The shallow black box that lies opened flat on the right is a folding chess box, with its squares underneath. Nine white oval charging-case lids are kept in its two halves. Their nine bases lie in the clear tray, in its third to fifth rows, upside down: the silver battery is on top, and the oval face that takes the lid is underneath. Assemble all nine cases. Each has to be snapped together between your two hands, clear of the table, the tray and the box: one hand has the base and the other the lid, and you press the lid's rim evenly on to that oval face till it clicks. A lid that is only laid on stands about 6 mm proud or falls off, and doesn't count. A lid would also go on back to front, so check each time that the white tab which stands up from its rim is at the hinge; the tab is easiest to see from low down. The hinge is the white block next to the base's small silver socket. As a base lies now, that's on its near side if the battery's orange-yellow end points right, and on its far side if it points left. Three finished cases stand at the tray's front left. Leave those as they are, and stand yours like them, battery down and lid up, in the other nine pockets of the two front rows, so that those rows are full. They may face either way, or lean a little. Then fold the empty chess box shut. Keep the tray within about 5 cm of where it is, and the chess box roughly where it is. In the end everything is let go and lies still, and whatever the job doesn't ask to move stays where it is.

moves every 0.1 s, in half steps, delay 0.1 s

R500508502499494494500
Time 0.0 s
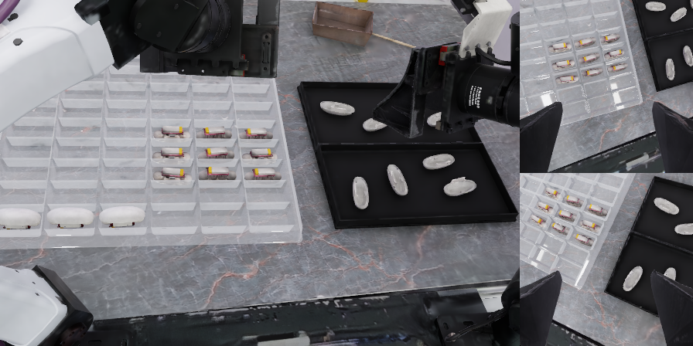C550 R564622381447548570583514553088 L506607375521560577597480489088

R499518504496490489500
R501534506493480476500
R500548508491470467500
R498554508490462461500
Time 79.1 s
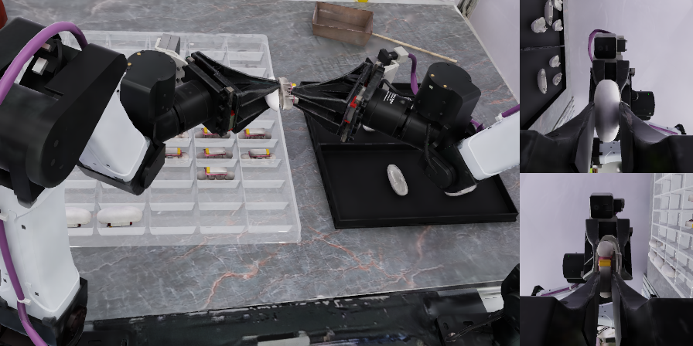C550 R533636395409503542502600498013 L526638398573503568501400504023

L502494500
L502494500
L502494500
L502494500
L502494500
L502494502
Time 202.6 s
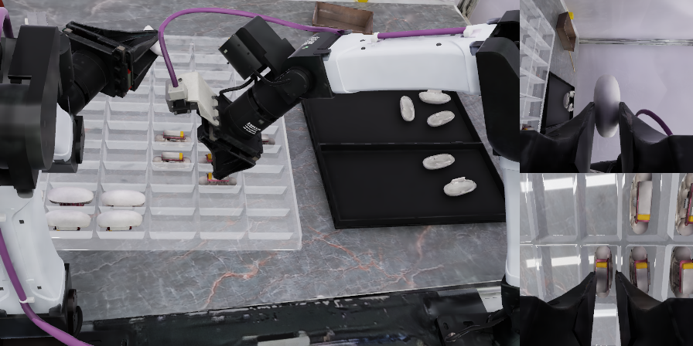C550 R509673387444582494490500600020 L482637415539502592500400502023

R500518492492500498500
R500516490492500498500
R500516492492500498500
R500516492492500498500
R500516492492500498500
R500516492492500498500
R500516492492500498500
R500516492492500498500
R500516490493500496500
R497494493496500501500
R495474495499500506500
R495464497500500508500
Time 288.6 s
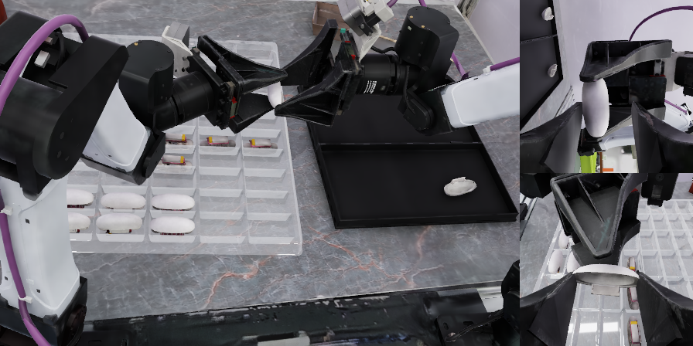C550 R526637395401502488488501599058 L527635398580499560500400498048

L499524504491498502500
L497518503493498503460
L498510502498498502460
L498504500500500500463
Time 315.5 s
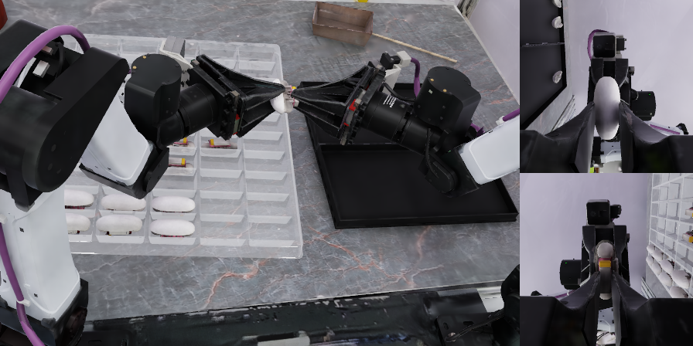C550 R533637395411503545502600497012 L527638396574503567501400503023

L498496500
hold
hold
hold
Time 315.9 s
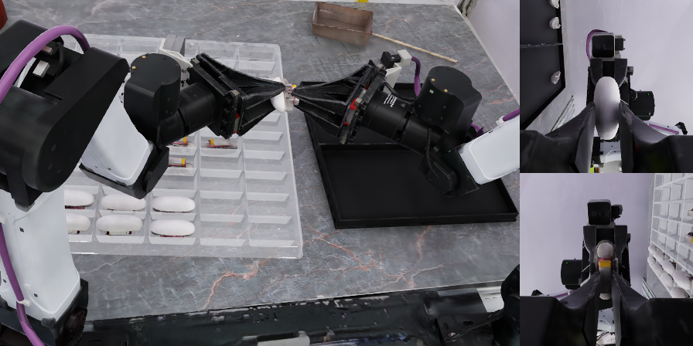C550 R533636395411502545502600498012 L527637397574502568501400502023

hold
hold
R502502502 L498502502
R503502505 L495502503
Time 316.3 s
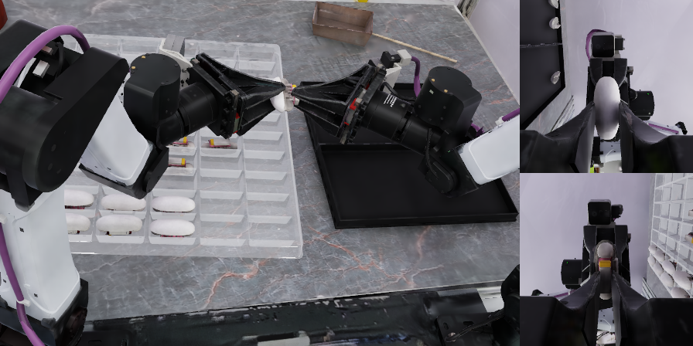C550 R533636395411502545502600499012 L527637396574502567501400502023

R503502503 L497500503
R502500502 L500500502
hold
hold
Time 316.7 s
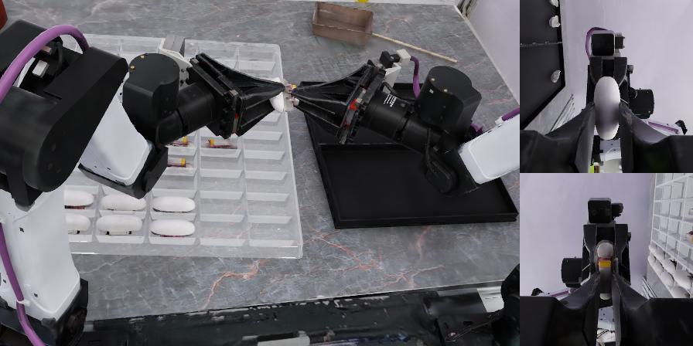C550 R533636395410502544501600498012 L527637396574502567500400502023

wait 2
R502502502498502500525
R502502502498502500525
R502502502498502498523
hold
R497502495
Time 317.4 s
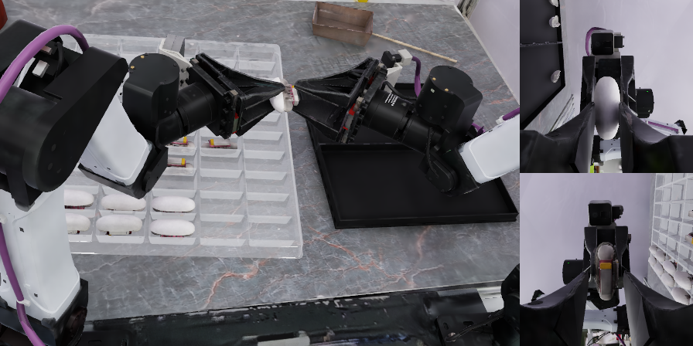C550 R533636396411502545501600498036 L527637396574502567500400502023

R497500495
R498498498
R511496504 L491502502500502502490
R524494511 L483502504502504502490
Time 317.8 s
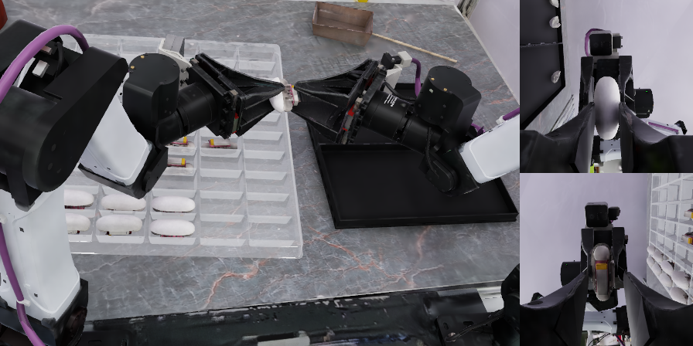C550 R534637396411504546502600496036 L527637396574502567501400502023

R546502514504494489500 L478506497510512512490
R565512512503488476500 L483510486516522520490
R572522497504480462506 L494514470525532528490
R571530485502474453506 L504514462530538533490
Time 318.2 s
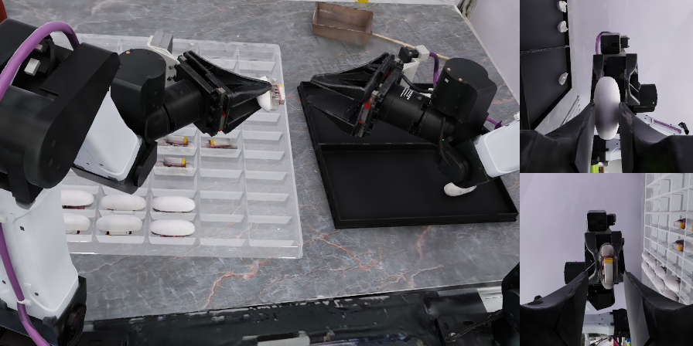C550 R542636401413507549507600497037 L522639398575504566505400501023

R569548474497468446511 L507510457535542536490
R570564468492468441507 L507504457539544537490
R573576465489466438510 L505500458543544538490
R576578459487466438506 L505502458543544538490
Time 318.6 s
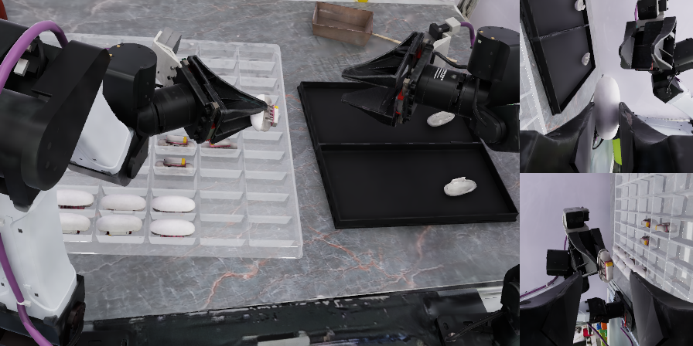C550 R552636403413522545526597503047 L522643394582510556518402492023

R579574456486466440511 L503508458541544538490
R582570454486466440507 L501512457539544539490
R582568452486466442510 L499514457537544539490
R584570455486468442506 L497516456535544538490
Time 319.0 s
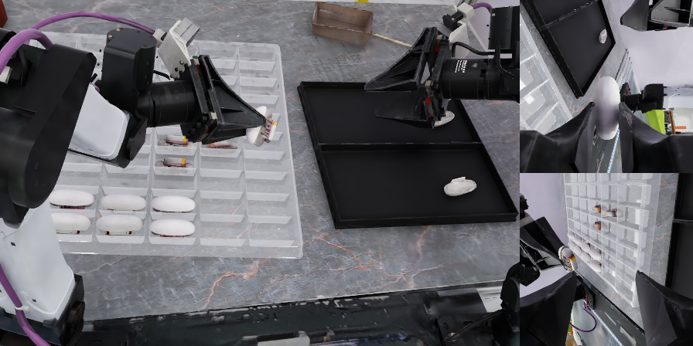C550 R565642403421549536555583507059 L522645389589518542532411469023

R587574457484472441516 L498516454535544536490
R590572460485474439513 L496520452533544536490
R592566465486474440509 L496520452533546536490
R593560469486474440500 L496518450533546536490
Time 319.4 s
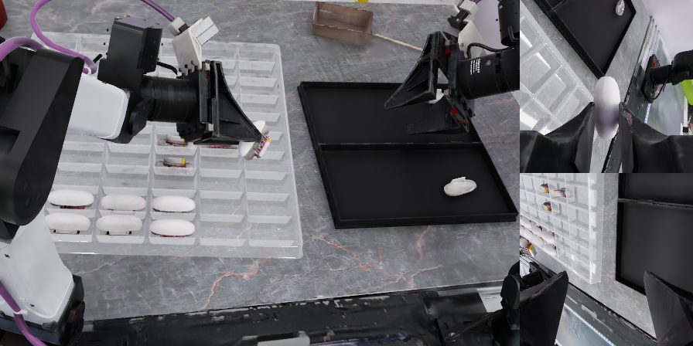C550 R577648401434570528575565513075 L521648385591529530541423451023

R593558469488474442500 L496514450533546536490
R594556471488476442500 L500514445533548536490
R594554471488476442500 L500514443531548535490
R595552476488476442500 L499516449531546535490
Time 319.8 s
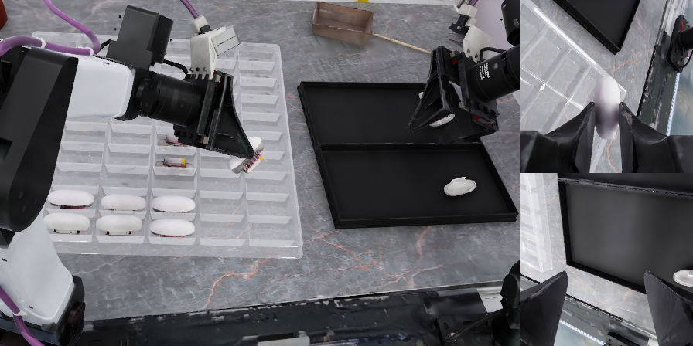C550 R590653400454586523588542520076 L520651381589542519543439434023

R594548480488478442500 L495516450531544535490
R596548482488478442500 L494514452533544536490
R592548483490480443500 L494514454533542536490
R587550484490480445500 L493510458534542534490
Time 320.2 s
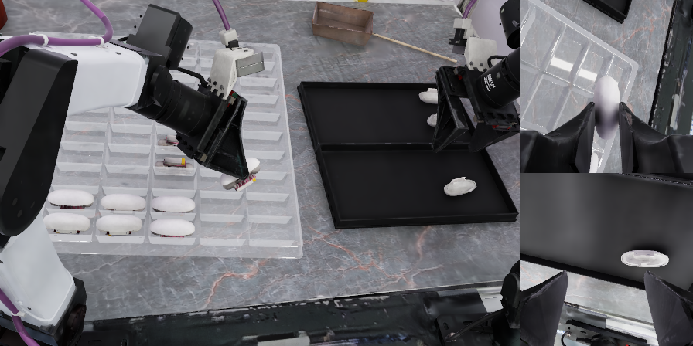C550 R603658399477595519594517529076 L519655375583555509539455419023

R563542485490486461500 L495504468526532524490
R541548482488488471500 L494502470525532526490
R525556479486492479500 L496502471525534526490
R515552479487494485500 L499504467530538531490
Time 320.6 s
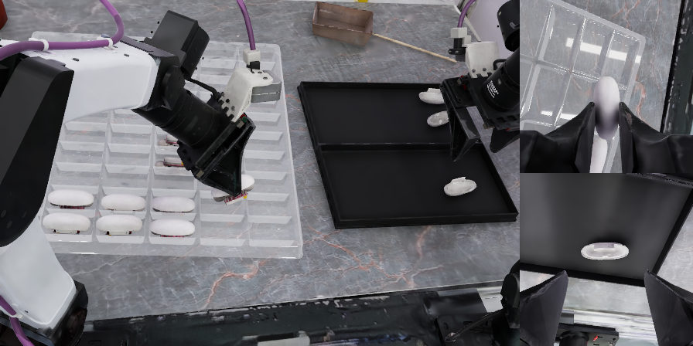C550 R611660400494598520594499534076 L518658371575566505532471410023

R507546477486494491500 L497504465532540532490
R500536480489494496500 L494508470529536529490
R498532479488496497500 L493508476525532526490
R497532477488496497500 L494510480520526521490
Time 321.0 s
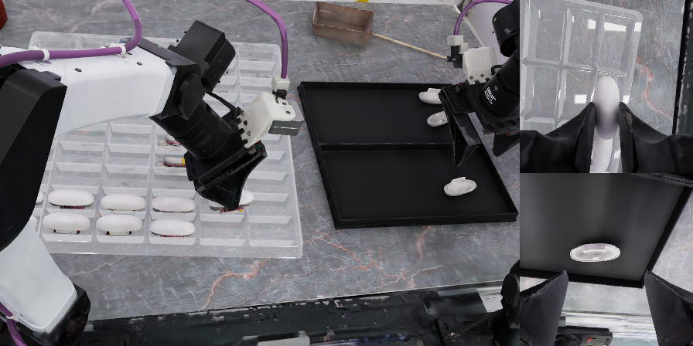C550 R613662400499598519594495535076 L518660367565576503520487403023

R497532477486496499500 L496508483513520515490
R496528479488496499500 L498508483510516510490
R499518487492498500500 L498512483506514510490
R498508491 L498516481505514507490
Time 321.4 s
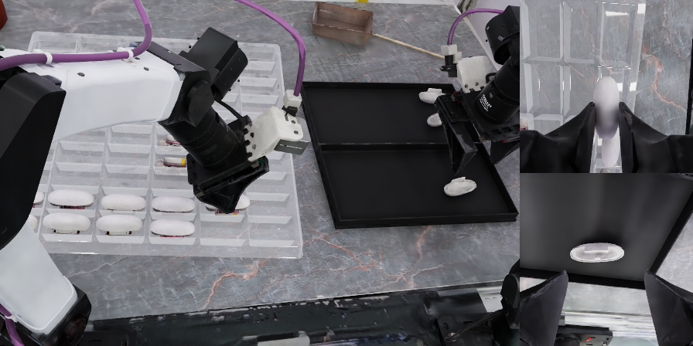C550 R613666398499599515593495536076 L517662366558581505513496401023

L500516482503512505490
L502512482500510502490
L505506487500510500490
L507502487500510498490
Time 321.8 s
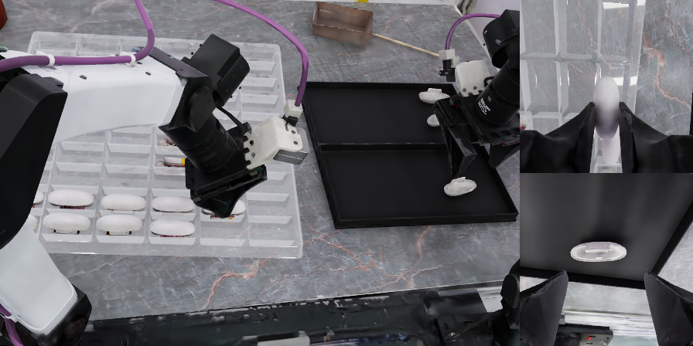C550 R613667397499599514593496537076 L516664366556583505512498401023

L507502487500508498490
L507502487500508500490
L507500487498508500490
L506500491
